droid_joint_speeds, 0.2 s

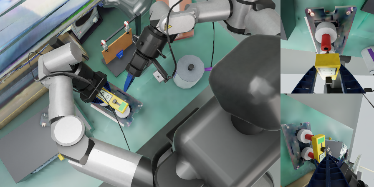R joints -56 -36 48 -98 84 -60 -51, 311 115 267, -20 77 -61, -16 59 79, 0. L joints -78 47 -76 -59 110 95 47, 354 187 191, -45 -14 -88, 28 -96 1, 44. Camera 124 212 1202, 14 -13 -98, -67 -74 0

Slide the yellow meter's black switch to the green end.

[-0.04, 0.01, 0.02, 0.01, 0.02, -0.01, 0.06, 1.00, -0.03, 0.01, -0.05, 0.00, 0.02, -0.01, 0.01, 1.00]
